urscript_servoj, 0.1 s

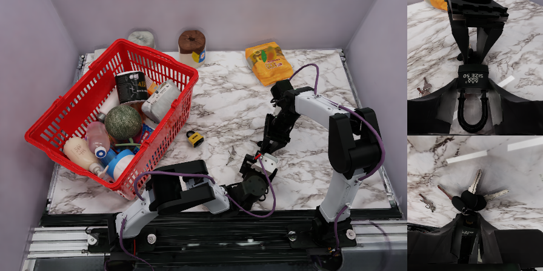R joints 14 108 73 -52 -13 27, 291 -172 32, -3 23 -97, -23 -95 -22, 26. L joints -76 126 55 60 -47 -5, 236 -144 38, 87 -48 -15, -49 -87 -6, 53. Camera -162 56 938, 49 -1 -87, -2 -100 0
servoj([0.2357, 1.8890, 1.2675, -0.9112, -0.2340, 0.4745]) # right
rq_move(191) # right
servoj([-1.3339, 2.1994, 0.9513, 1.0413, -0.8256, -0.0922]) # left
rq_move(125) # left

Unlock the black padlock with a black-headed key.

servoj([0.2368, 1.8805, 1.2097, -0.8620, -0.2610, 0.4871]) # right
rq_move(255) # right
servoj([-1.3394, 2.2434, 0.9347, 1.1287, -0.8538, -0.1130]) # left
rq_move(225) # left
